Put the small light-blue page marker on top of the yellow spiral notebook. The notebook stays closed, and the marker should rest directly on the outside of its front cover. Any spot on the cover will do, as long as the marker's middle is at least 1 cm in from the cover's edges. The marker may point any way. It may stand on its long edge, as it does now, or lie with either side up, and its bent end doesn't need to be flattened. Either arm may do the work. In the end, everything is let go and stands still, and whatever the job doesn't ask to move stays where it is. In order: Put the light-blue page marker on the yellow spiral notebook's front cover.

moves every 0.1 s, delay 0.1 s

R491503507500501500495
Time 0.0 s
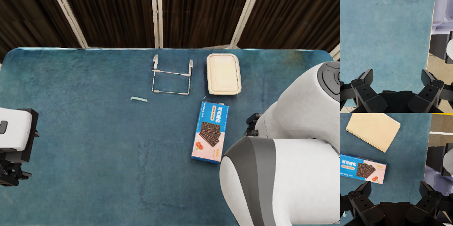C568 R547643279499600497502497400085e550557162 L421642278500600500503500400085e425557160

R481507514500502500495
R468512524500502500492
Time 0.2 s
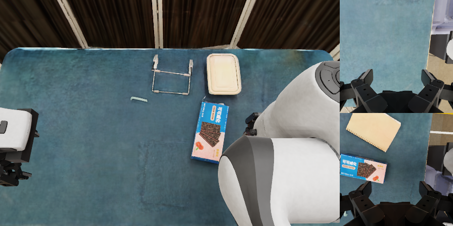C568 R543644281499600498501498400080e550556165 L421642278500600500503500400085e425557160

R463514529500503500500
R458515533500503500493
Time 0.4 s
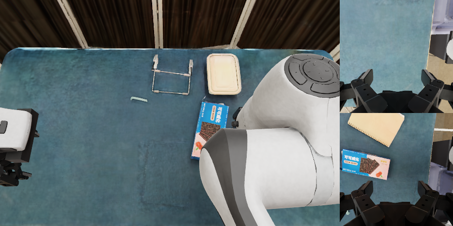C568 R536647286499600498499498400076e549553172 L421642278500600500503500400085e425557160

R454516535500504499500
R452517537500504500492
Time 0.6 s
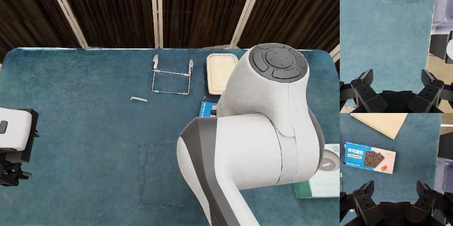C568 R526651293499600498496498400072e548551182 L421642278500600500503500400085e425557160

R452517538500504500495
R454517537500504500492
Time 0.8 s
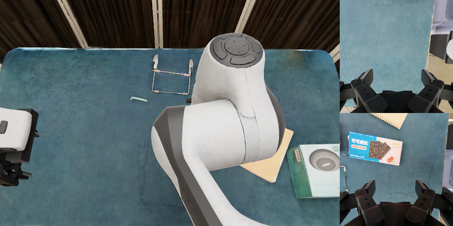C568 R516654301499600498494498400067e546550193 L421642278500600500503500400085e425557160

R453518537501504499495
R453520536501504499492
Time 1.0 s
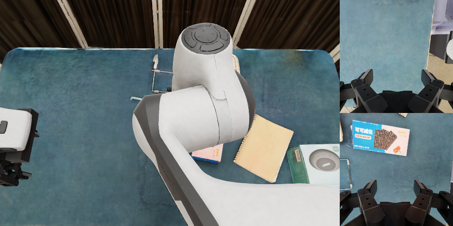C568 R506658308499600499491498400063e543550204 L421642278500600500503500400085e425557160

R454521536500504499495
R455523536500504500492
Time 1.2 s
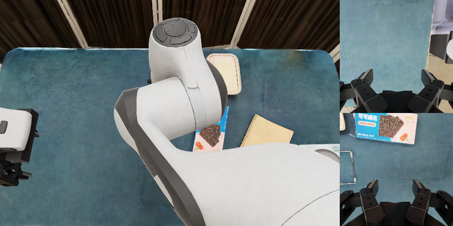C568 R496663315499600499488499401058e541552215 L421642278500600500503500400085e425557160

R455525537500504500500
R457529535500504499493
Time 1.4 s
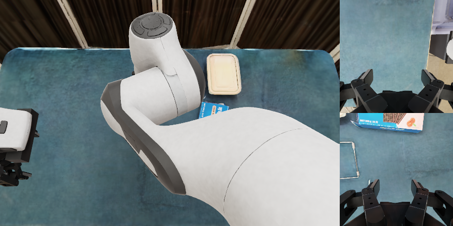C568 R487668322499600499485499401053e538556227 L421642278500600500503500400085e425557160

R458531534500504499500
R460533532501504499492
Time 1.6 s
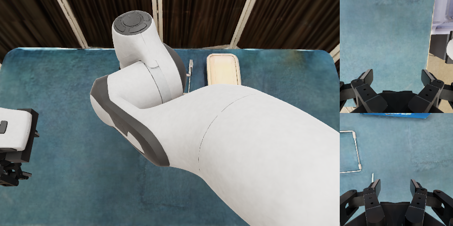C568 R478675329499600499482499402049e535561237 L421642278500600500503500400085e425557160

R462535531501503499495
R469531526501503499492
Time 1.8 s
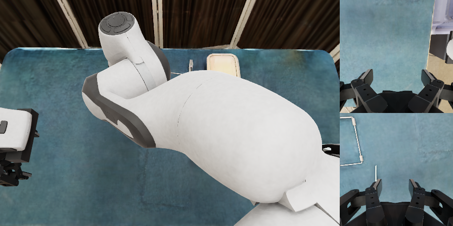C568 R470682335500600499480499402045e531568245 L421642278500600500503500400085e425557160

R473527523500503500495
R482518517
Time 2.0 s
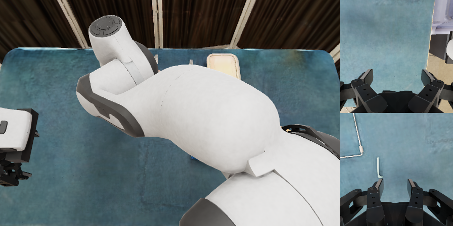C568 R464688339499600500478499403040e527574251 L421642278500600500503500400085e425557160

R486514514500501499500
R494507507
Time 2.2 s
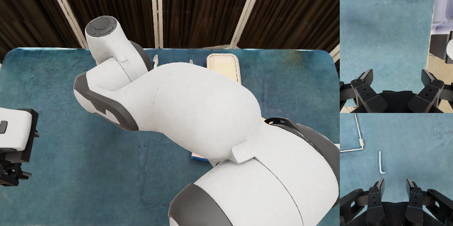C568 R461691342499600499477499403040e525578254 L421642278500600500503500400085e425557160

R498502502
hold
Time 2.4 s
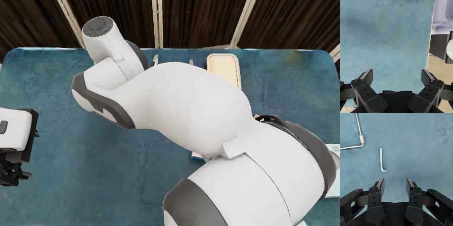C568 R460692343500600500477499403040e524579255 L421642278500600500503500400085e425557160

hold
hold
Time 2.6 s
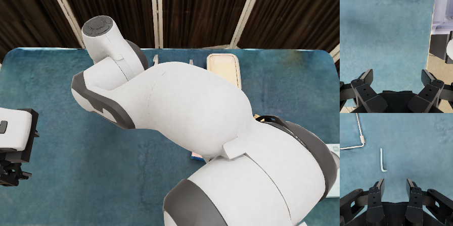C568 R460691343500600500477500403040e524579255 L421642278500600500503500400085e425557160

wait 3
R508506506
R516512512
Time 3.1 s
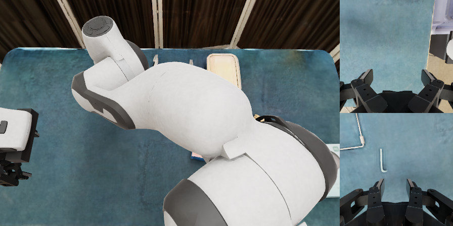C568 R461692343500600500476500403040e525579255 L421642278500600500503500400085e425557160

R522520517
R521523519
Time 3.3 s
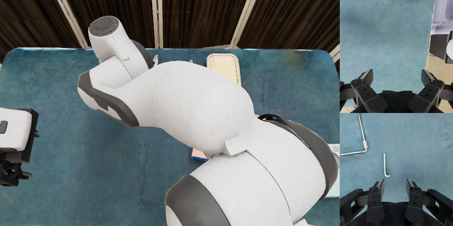C568 R467696346501600499476499403040e526581257 L421642278500600500503500400085e425557160

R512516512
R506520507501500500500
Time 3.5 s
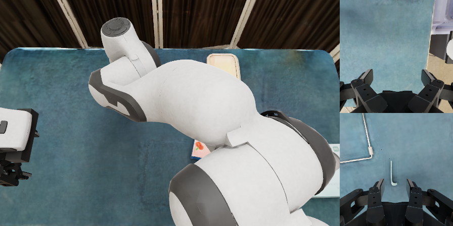C568 R470700349500600499476499403040e526583259 L421642278500600500503500400085e425557160

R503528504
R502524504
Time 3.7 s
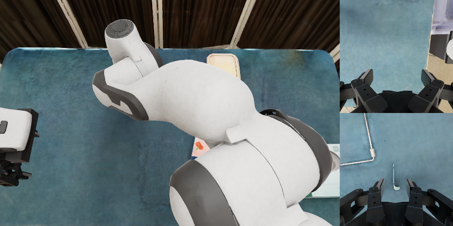C568 R471705349501600500476500403040e526585261 L421642278500600500503500400085e425557160

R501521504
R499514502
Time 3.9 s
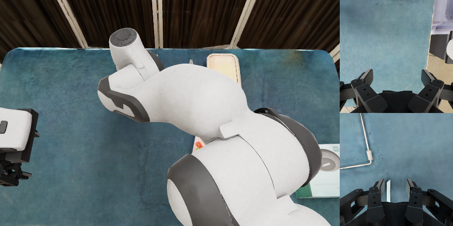C568 R471709350501600500476500403040e526588262 L421642278500600500503500400085e425557160

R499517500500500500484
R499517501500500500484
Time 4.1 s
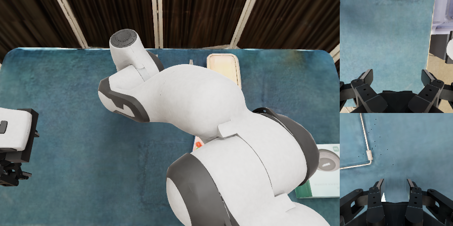C568 R471713350501600500476500403037e525589263 L421642278500600500503500400085e425557160

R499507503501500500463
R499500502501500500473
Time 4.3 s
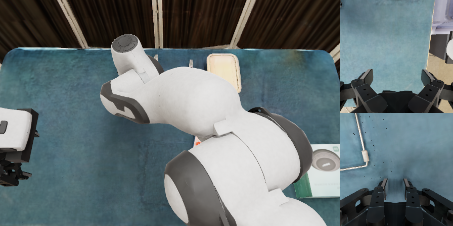C568 R471715350501600500476500403024e525590264 L421642278500600500503500400085e425557160

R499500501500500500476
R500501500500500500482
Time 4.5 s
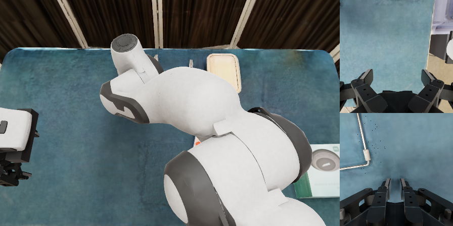C568 R471715350501600500476500403008e525591264 L421642278500600500503500400085e425557160

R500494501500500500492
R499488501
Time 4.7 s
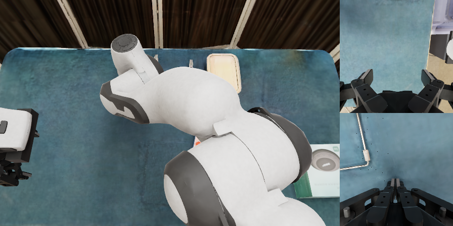C568 R471714350501600500476500403001e525590264 L421642278500600500503500400085e425557160

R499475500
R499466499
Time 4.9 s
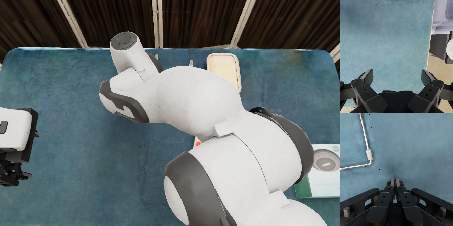C568 R471710351501600501476501403001e525588262 L421642278500600500503500400085e425557160

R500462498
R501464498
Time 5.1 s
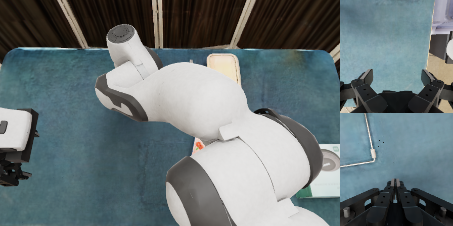C568 R471701351501600501476501403001e526584260 L421642278500600500503500400085e425557160

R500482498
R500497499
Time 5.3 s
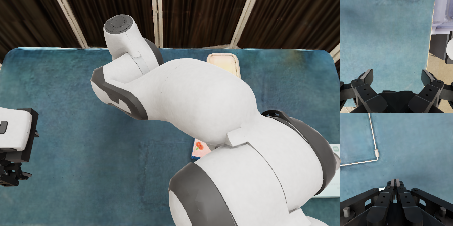C568 R471695351501600501476501403001e526582258 L421642278500600500503500400085e425557160

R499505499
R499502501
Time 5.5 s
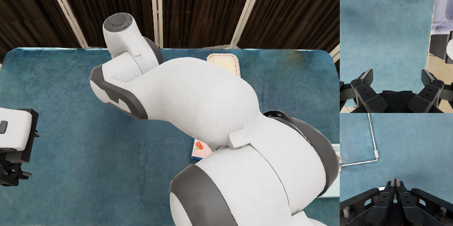C568 R471697350501600500476500403001e527582258 L421642278500600500503500400085e425557160

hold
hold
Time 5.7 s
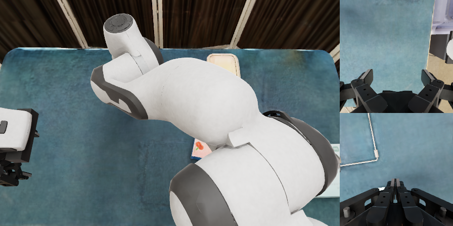C568 R471697350501600500476501403001e527582258 L421642278500600500503500400085e425557160

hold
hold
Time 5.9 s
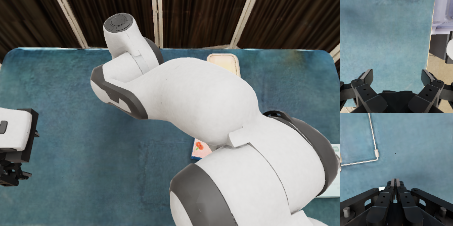C568 R471697350501600500476501403001e527582258 L421642278500600500503500400085e425557160

R490501504500497503514
R481501508500493505514
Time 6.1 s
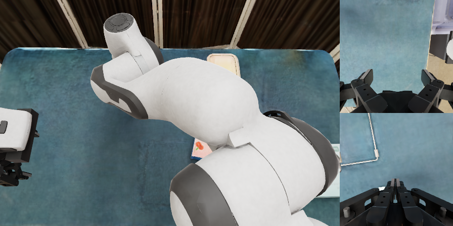C568 R470696350500600500478500402004e527582259 L421642278500600500503500400085e425557160

R470501514500489507525
R466501516500487508516
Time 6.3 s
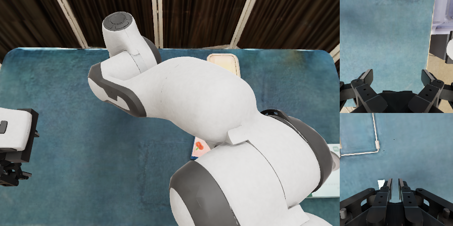C568 R464697353495600500486500401015e526585261 L421642278500600500503500400085e425557160

R466500516500488508527
R469501515500489508521
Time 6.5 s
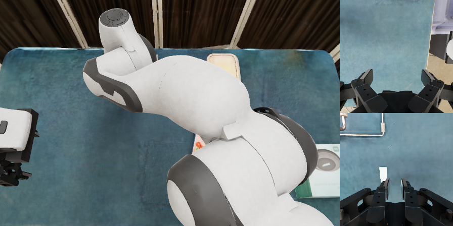C568 R457697356489599500495499400030e525590263 L421642278500600500503500400085e425557160

R476502511500492506512
R482503509500494504500
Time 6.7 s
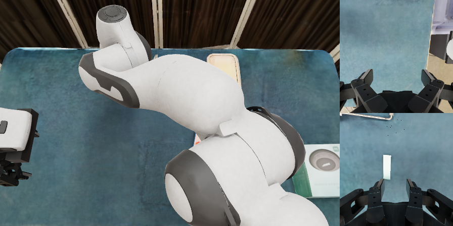C568 R451697359484599499502499400043e524594266 L421642278500600500503500400085e425557160

R492502504500497502500
R497500502
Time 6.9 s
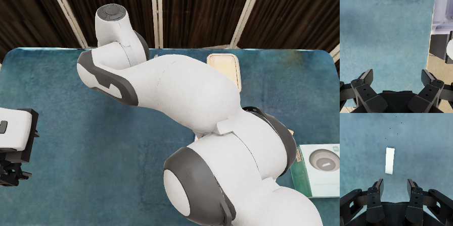C568 R449698360482598498505499400043e524596267 L421642278500600500503500400085e425557160

hold
hold
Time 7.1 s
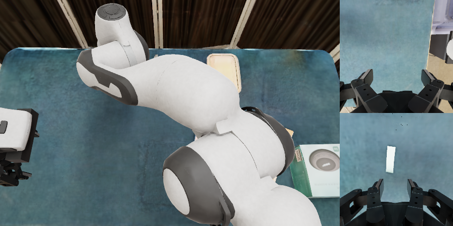C568 R449698360482598498505499400043e524597267 L421642278500600500503500400085e425557160

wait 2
R500507506500502499500
R500515513501505499500
R499527513501506499500
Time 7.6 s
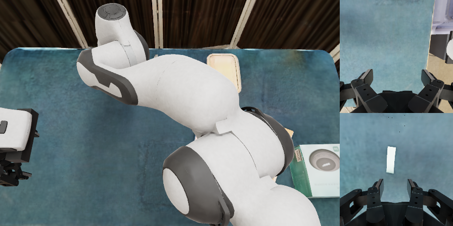C568 R449700362482598499501499400043e523599268 L421642278500600500503500400085e425557160

R498533507501506499500
R499529502501504499500
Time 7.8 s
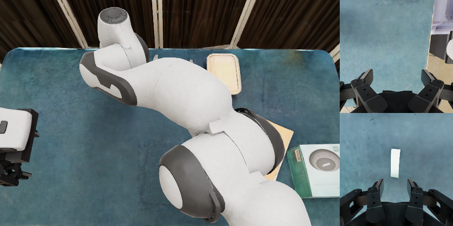C568 R449707363483598500497499400043e521604269 L421642278500600500503500400085e425557160

R499522502
R500514502501500500492
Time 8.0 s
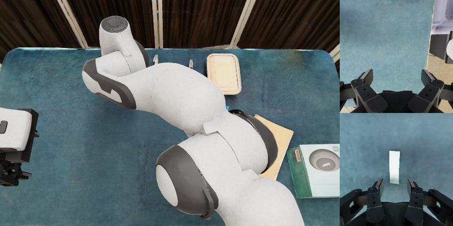C568 R449712363483599500496500400043e521606269 L421642278500600500503500400085e425557160

R500511502501500500492
R500506502501500499460
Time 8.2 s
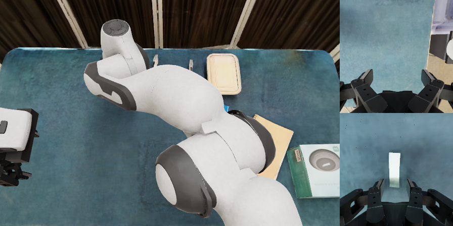C568 R449714363482598501496500400034e520607270 L421642278500600500503500400085e425557160

R500503502500500499466
R499500502500500500469
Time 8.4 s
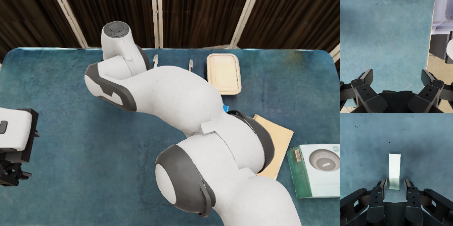C568 R449715363483599501496500400022e520608270 L421642278500600500503500400085e425557160

R500501501500500500478
R500495500500500500483
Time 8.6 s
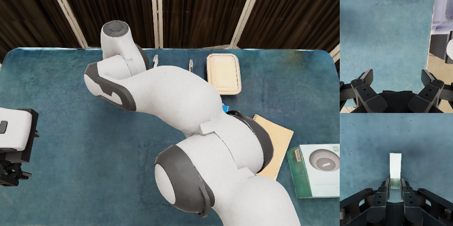C568 R449715363483599500496500400017e520608270 L421642278500600500503500400085e425557160

R499489500500500500483
R501475499500500500483
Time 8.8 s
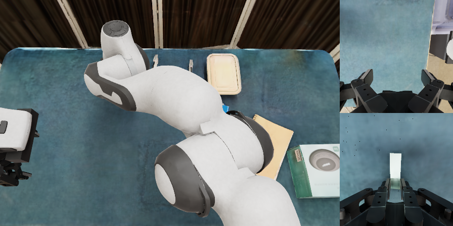C568 R449713364483599501496500400017e520607270 L421642278500600500503500400085e425557160

R504466497
R509462495
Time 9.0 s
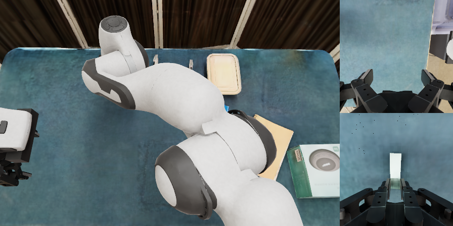C568 R449706363483599501496500400017e521603268 L421642278500600500503500400085e425557160

R513464494
R509481495
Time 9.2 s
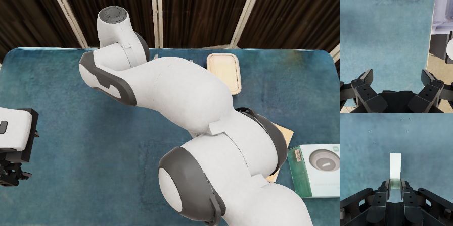C568 R452698363483599501496500400017e523597267 L421642278500600500503500400085e425557160

R503496497
R498505499
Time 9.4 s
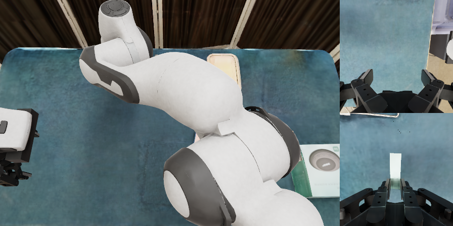C568 R453696362483599500496500400017e524595266 L421642278500600500503500400085e425557160

R498503501
R500498502
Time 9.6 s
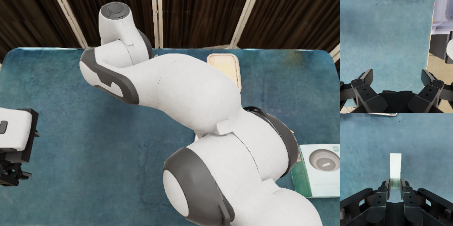C568 R452697362483599501496500400017e524595266 L421642278500600500503500400085e425557160

hold
hold
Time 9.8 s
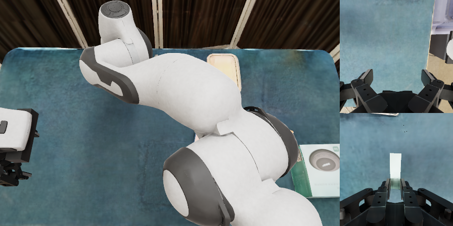C568 R452697362483599500496500400017e524595266 L421642278500600500503500400085e425557160

hold
hold
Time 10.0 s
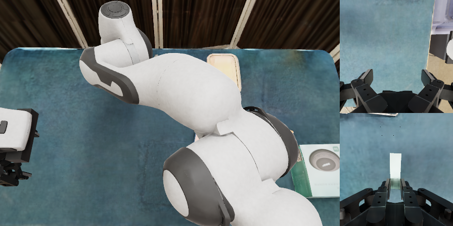C568 R452697362483599500496500400017e524595266 L421642278500600500503500400085e425557160

hold
R500489500
R500477500
R505463497
